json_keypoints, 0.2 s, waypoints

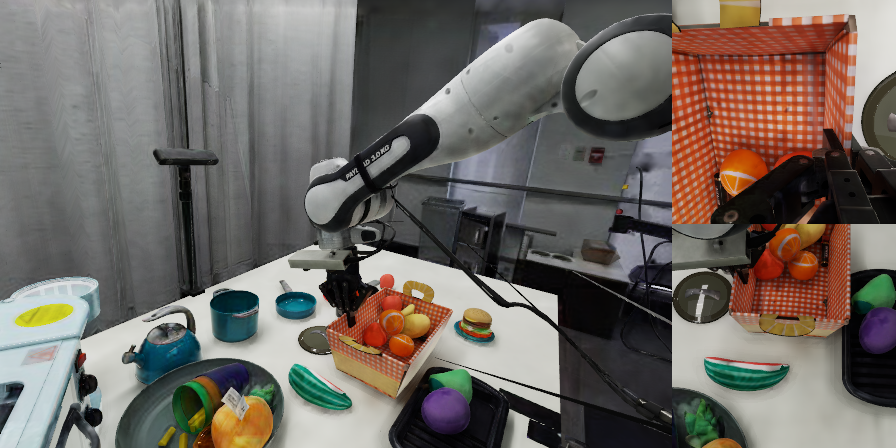R 637 -115 90, -24 0 -97, 97 -1 -24, 7. Camera 317 446 486, 53 -80 -27, -82 -57 7
{"arm": {"points": [666.0, -115.5, 206.5, 624.2, -115.3, 93.2, 650.5, -115.5, 86.7]}}

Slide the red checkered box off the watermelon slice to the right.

{"arm": {"points": [670.5, -116.1, 202.4, 631.6, -116.0, 88.4, 651.1, -116.2, 83.5]}}
